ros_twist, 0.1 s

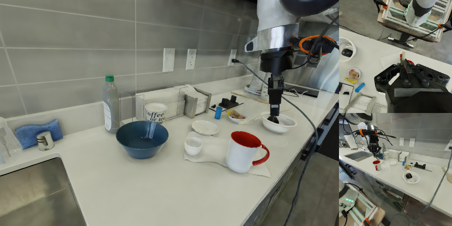R 341 -25 205, -27 -9 -96, -32 95 0, 11. Camera 218 497 378, 67 -61 -43, -64 -76 8

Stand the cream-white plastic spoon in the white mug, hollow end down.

twist: {linear: {x: 0.005, y: 0.064, z: 0.005}, angular: {x: -0.20, y: 0.64, z: -0.01}}
gripper: {position: 0.000}
